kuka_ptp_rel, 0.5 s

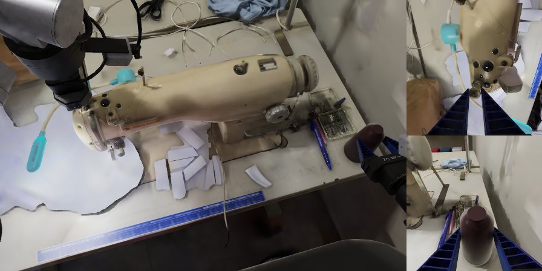R joints 24 -47 -5 -107 -22 6 -64, 386 -453 81, 94 -3 -34, -4 -100 0, 52. L joints -100 38 -63 -47 81 89 145, 560 136 258, 22 -4 -98, -98 -1 -22, 21. Camera 134 20 824, 44 -12 -89, -27 -96 0

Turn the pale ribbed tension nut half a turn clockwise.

R: PTP_REL {A1 2.03, A2 -0.13, A3 -0.96, A4 -1.76, A5 -0.13, A6 -0.05, A7 0.14}
R: GRIP(82.2)
L: PTP_REL {A1 -1.10, A2 0.08, A3 0.16, A4 0.54, A5 0.20, A6 1.24, A7 -1.57}
L: GRIP(36.2)
